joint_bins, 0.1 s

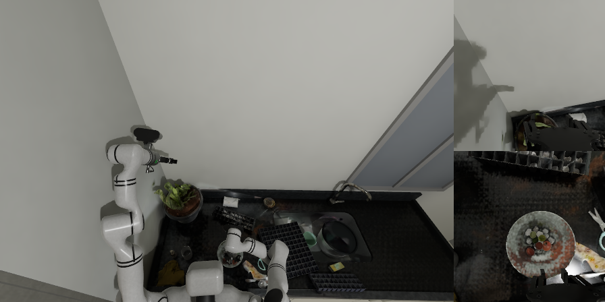R joints 52 109 -116 -107 -127 -116 268, 234 -88 111, 0 0 -100, -17 -99 0, 33. L joints -125 -57 86 1 143 99 -170, 523 225 592, 61 -7 -79, -16 -99 -3, 62. Camera -53 -57 1255, 70 1 -72, 2 -100 1

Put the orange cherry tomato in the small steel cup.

129 130 128 132 126 128 134 115 128 128 128 128 128 128 128 255
